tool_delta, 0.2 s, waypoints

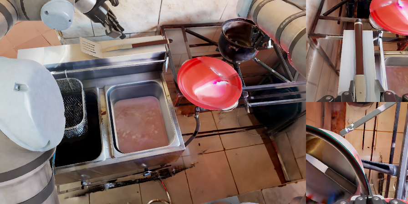R 475 663 638, 0 100 0, 25 0 -97, 5. L -77 598 627, 55 82 13, 23 0 -97, 34. Camera 1630, 6 87 48, 100 -7 0

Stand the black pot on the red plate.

R491506418507501500496 L500500500500500500501
